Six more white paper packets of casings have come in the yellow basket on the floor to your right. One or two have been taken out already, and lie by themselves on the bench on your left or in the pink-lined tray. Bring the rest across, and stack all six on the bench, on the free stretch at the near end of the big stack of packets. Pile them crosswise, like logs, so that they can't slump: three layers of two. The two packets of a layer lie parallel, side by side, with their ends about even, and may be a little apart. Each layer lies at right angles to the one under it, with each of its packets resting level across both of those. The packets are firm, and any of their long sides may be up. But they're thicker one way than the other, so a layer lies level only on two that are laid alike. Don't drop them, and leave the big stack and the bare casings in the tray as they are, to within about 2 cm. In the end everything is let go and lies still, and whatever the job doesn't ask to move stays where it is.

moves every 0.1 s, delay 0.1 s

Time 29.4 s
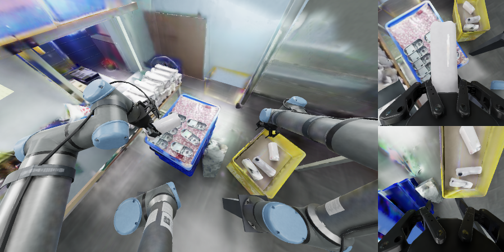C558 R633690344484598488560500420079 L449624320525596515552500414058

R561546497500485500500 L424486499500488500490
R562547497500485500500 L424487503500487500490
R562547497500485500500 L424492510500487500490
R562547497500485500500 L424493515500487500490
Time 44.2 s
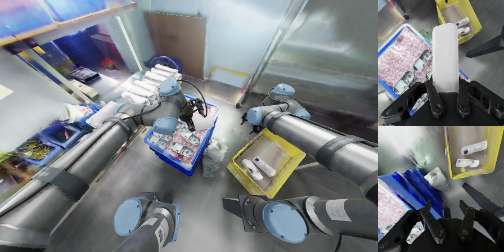C558 R595667338482598489555500416079 L494636332528596508530500405056

R552554476500467500500 L433472480500487500490
R552554477500467500500 L433472480500487500490
R552554477500468500500 L433472480501487500490
R552554477500468500500 L433473481501487500490
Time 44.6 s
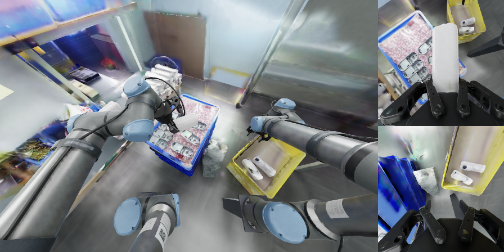C558 R611684331488598483581500441079 L473627326526596512543499410056

R552555476500468500500 L432473482501487500490
R552555476500468500500 L431475486500486500490
R551554476500468500500 L429476490500486500490
R552554476500468500500 L427479495500486500490
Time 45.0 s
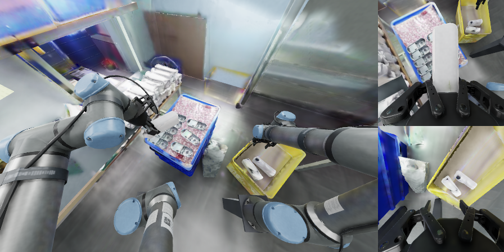C558 R632706321496598480598500482079 L446617319524596517559499420056

R552554476500467500500 L426481499501486500490
R552554476500468500500 L426485505501486500490
R552554476500468500500 L426489509501486500490
R552554477500468500500 L427493516500486501490
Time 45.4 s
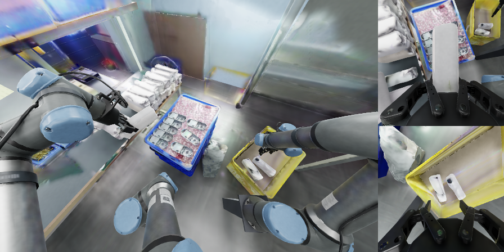C558 R651726312504598480597500522079 L419612320521596521572499431056

R552554477500468500500 L427495520500486501490
R545548480500472500500 L429498525500486501490
R540542483500476499500 L430501527500487500490
R528529488500483499500 L440503527500488500490
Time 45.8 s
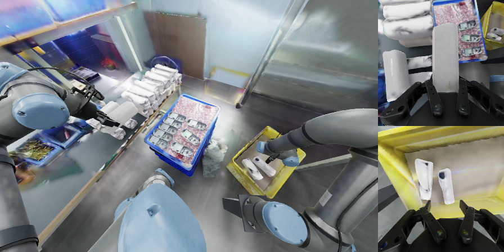C558 R668743305511598483583500556079 L394611328516596524583500444056

R520520492500488500500 L449503525500490500490
R509508497500494500500 L465502517501493500490
R504504500 L475501512501495501490
L488500505
